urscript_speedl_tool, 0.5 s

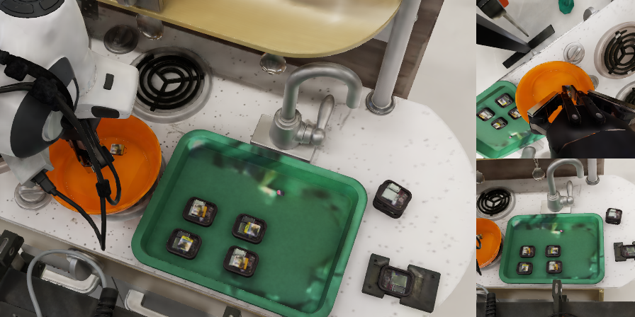R -207 919 498, 0 100 0, -62 0 79, 17. Camera 954, 0 88 48, 100 0 0

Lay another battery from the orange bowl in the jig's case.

speedl(in_tool([-0.023, -0.041, -0.106, -0.01, 0.00, -0.03]), a=5)
rq_move(233)
